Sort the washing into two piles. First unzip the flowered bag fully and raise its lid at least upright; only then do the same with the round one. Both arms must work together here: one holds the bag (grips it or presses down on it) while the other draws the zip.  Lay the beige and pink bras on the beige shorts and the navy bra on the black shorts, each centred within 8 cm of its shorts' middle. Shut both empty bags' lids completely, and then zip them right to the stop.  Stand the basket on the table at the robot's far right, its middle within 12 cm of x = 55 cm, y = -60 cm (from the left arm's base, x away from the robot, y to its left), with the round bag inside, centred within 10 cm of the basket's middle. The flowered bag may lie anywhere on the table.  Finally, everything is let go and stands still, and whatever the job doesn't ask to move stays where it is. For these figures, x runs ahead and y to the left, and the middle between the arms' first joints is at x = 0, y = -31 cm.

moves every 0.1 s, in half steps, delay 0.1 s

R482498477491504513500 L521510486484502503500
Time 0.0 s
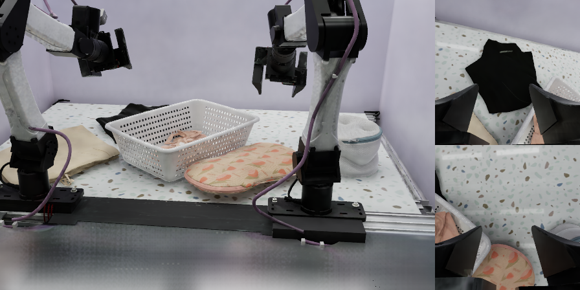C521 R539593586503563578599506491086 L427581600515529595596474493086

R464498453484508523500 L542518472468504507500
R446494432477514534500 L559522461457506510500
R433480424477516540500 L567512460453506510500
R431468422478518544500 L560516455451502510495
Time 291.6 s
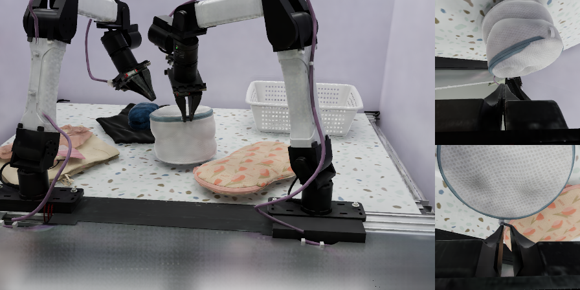C521 R479601548493593536596496527014 L458595564549584476574475562000

R522482498497434506490 L501502506
R520482498497434506490 L501502506
R516482501497434508490 L501502506
R514482503497432508490 L501502506
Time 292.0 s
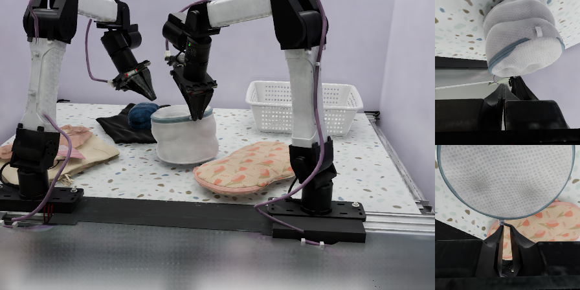C521 R484601550485594531586497551014 L458595564549584476574474562000

R512482503497432508490 L501502506
R510482503497432508490 L501502506
R508482503497432508490 L500504504
R504482504497432508490 L500504504
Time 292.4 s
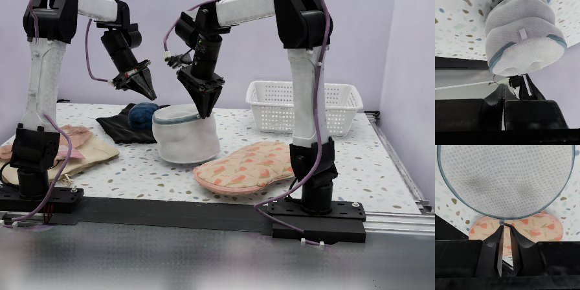C521 R489601553477594525566497575014 L458594565549584477574474562000

R502482504497432508490 L500506502
R501482506495432508490 L500506502
R497482508493432509490 L500504502
R493484511493432507490
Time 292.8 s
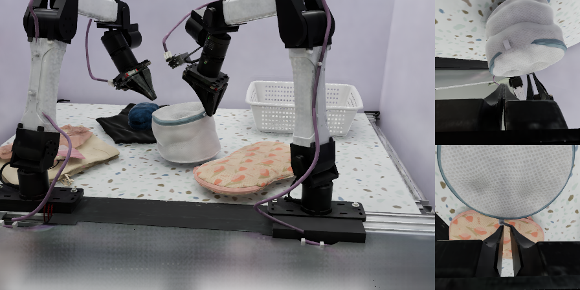C521 R492600557471594519544496590014 L458595565549584477574474562000

R491490509491432507490
R490492505489432507490
R488492503489432507490
R486490503489432507490
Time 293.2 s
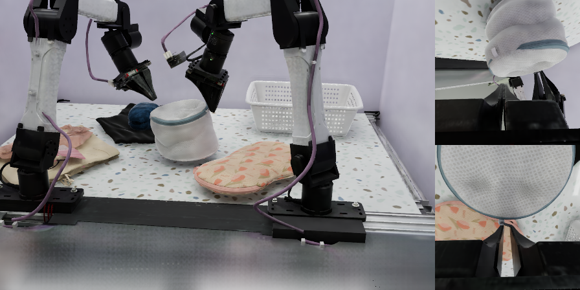C521 R493600562467594510517495598014 L458595565549584477574474562000

R484490501487432507490
R482490500487432507490
R482492498485434507490
R481492492484434505490
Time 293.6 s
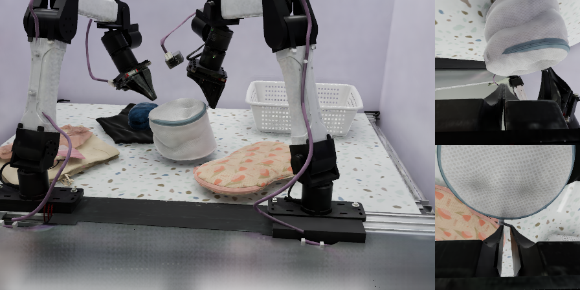C521 R492600568467594501489495599014 L458595565549584477574474562000

R479492490482436506490
R479500486482438506490
R480508482481442508490
R486510473480456506490
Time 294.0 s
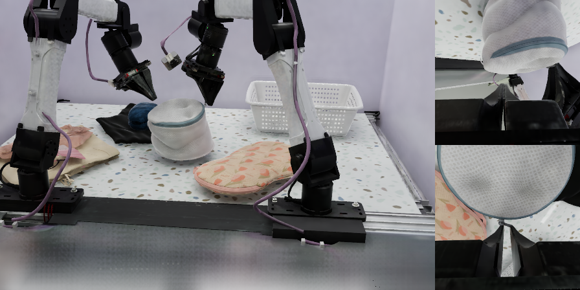C521 R490600573470595493461495592014 L458595565549584477574474562000

R489512467481468508490
R489508465481480508490
R489506467483486510490
R489512467481490508490
